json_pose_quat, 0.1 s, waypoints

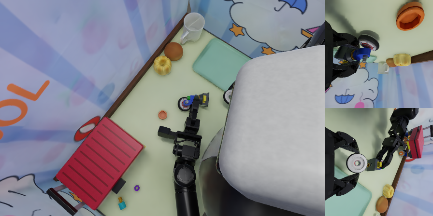R 79 -259 92, 58 52 -63, 67 -74 0, 67. L 199 -172 52, 36 -87 -33, 16 -30 94, 37. Camera 200 85 871, 12 -17 -98, -82 -58 0
{"right": {"position": [0.079, -0.259, 0.092], "rotation": [0.153, -0.842, -0.325, -0.402], "gripper": 0.067}, "left": {"position": [0.199, -0.172, 0.052], "rotation": [0.568, 0.798, 0.171, 0.103], "gripper": 0.037}}

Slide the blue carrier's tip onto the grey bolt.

{"right": {"rotation": [0.153, -0.842, -0.324, -0.402], "gripper": 0.052}, "left": {"position": [0.199, -0.172, 0.049], "rotation": [0.573, 0.795, 0.168, 0.106], "gripper": 0.023}}
